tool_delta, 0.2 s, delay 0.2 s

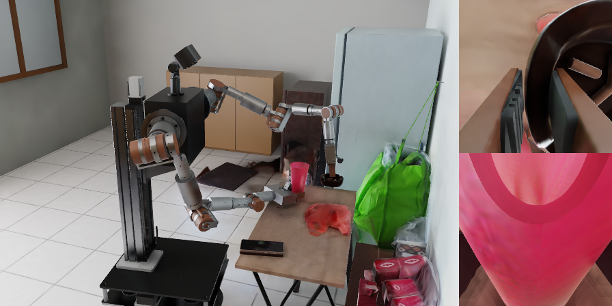R 325 913 1947, 85 12 52, 52 -1 -85, 72. L 478 795 1898, 13 97 -20, -23 -16 -96, 15. Base. Head 0 54. Camera 941, 0 34 94, 100 0 0

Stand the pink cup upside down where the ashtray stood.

R500500504500500500500 L500500500500500500485 B500500500 E500499
